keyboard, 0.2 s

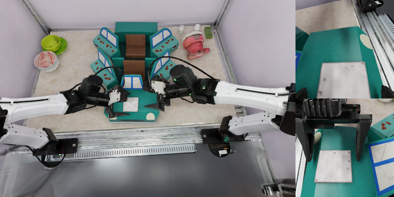R 1 628 306, -85 51 9, 2 -15 99, 94. L -96 698 296, 86 51 5, -3 14 -99, 95. Camera 829, 0 91 42, 100 0 0

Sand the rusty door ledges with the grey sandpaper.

L> f7 x1
